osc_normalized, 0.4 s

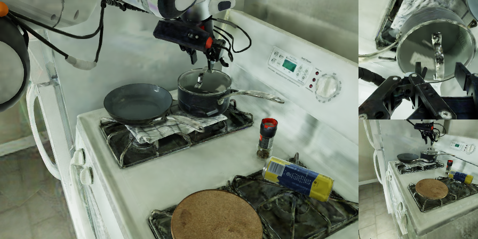R 777 225 209, 31 15 -94, -30 95 5, 50. Camera 216 -362 594, 51 63 -58, 78 -63 0

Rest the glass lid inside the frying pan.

[0.049, 0.065, -0.007, -0.023, -0.010, 0.000, -0.14]
